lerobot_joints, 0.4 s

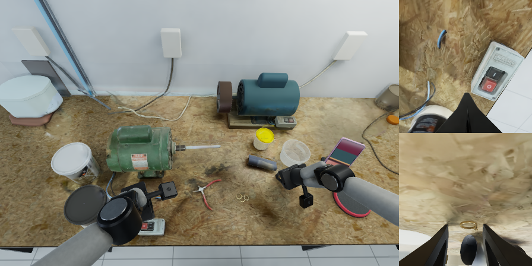R joints -38 43 -58 -78 -118 -32 -5, 504 -215 15, 45 17 -88, -37 93 -1, 36. L joints 7 83 -5 -148 -4 62 -59, 346 283 112, 10 -2 -99, -93 -36 -9, 0. Camera 180 128 721, 60 -2 -80, 0 -100 2
{"right_j1.pos": -37.8, "right_j2.pos": 42.9, "right_j3.pos": -57.8, "right_j4.pos": -77.6, "right_j5.pos": -118.4, "right_j6.pos": -31.9, "right_j7.pos": -4.9, "right_grip.pos": 40, "left_j1.pos": 7.3, "left_j2.pos": 83.2, "left_j3.pos": -5.5, "left_j4.pos": -148.2, "left_j5.pos": -4.3, "left_j6.pos": 61.6, "left_j7.pos": -58.7, "left_grip.pos": 0}

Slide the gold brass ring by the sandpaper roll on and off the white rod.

{"right_j1.pos": -40.3, "right_j2.pos": 41.6, "right_j3.pos": -61.5, "right_j4.pos": -74.5, "right_j5.pos": -116.5, "right_j6.pos": -29.7, "right_j7.pos": -4.4, "right_grip.pos": 40, "left_j1.pos": 7.3, "left_j2.pos": 83.2, "left_j3.pos": -5.5, "left_j4.pos": -148.2, "left_j5.pos": -4.3, "left_j6.pos": 61.6, "left_j7.pos": -58.7, "left_grip.pos": 0}
